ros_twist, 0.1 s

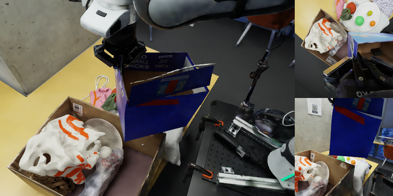R 617 167 592, 10 0 -100, -78 -62 -7, 7. Camera 371 536 1010, 26 -57 -78, -91 -41 0

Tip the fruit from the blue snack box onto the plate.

twist: {linear: {x: -0.037, y: 0.220, z: -0.026}, angular: {x: -0.15, y: 0.05, z: 0.83}}
gripper: {position: 0.000}
